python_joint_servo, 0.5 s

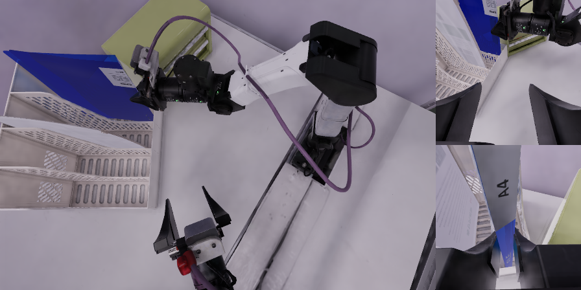R joints 21 103 54 43 -5 2, 483 -97 185, 89 45 -10, 44 -90 -5, 16. L joints -65 52 34 15 -28 0, 213 41 275, 80 -60 -5, -60 -80 -3, 69. Camera 150 21 736, 14 -21 -97, -85 -53 -1
right.servo_j([0.370, 1.803, 0.948, 0.754, -0.083, 0.036])
right.gripper.move(0.016)
left.servo_j([-1.140, 0.903, 0.591, 0.258, -0.495, 0.004])
left.gripper.move(0.069)

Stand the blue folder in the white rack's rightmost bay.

right.servo_j([0.367, 1.832, 0.915, 0.794, -0.084, 0.032])
right.gripper.move(0.000)
left.gripper.move(0.070)
